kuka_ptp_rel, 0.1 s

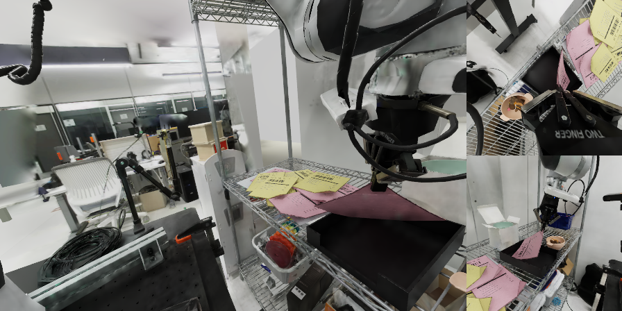R joints -10 29 -2 -108 23 139 11, 645 -94 175, 12 23 -97, 63 73 25, 2. Camera 308 -266 342, 32 92 -23, 92 -36 -16

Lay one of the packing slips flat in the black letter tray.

PTP_REL {A1 -0.52, A2 0.82, A3 0.11, A4 -0.52, A5 0.69, A6 1.13, A7 -1.31}
GRIP(0.3)
